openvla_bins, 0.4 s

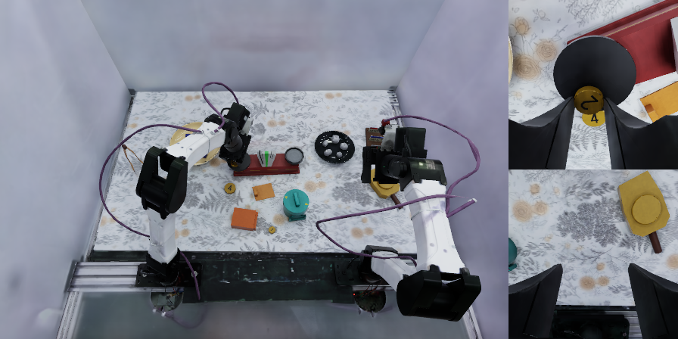R 359 16 876, 1 -9 100, 100 0 -2, 71. L -67 -34 1048, 13 19 97, 94 29 -18, 31. Camera 968, -2 -50 -87

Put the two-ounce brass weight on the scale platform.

128 128 128 128 128 128 194 128 128 128 128 128 128 0
